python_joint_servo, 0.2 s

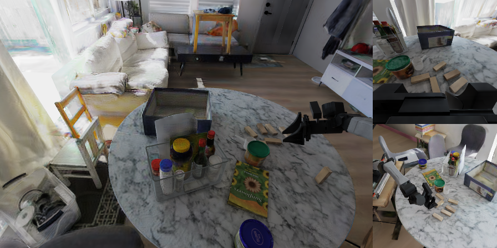R joints -41 157 138 -34 -61 -49, 543 -294 51, 79 47 -38, 51 -86 -1, 55. Camera 370 455 587, 59 -51 -62, -63 -78 5
arm.servo_j([-0.713, 2.738, 2.409, -0.593, -1.069, -0.856])
arm.gripper.move(0.055)

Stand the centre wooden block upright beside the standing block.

arm.servo_j([-0.711, 2.743, 2.411, -0.586, -1.067, -0.854])
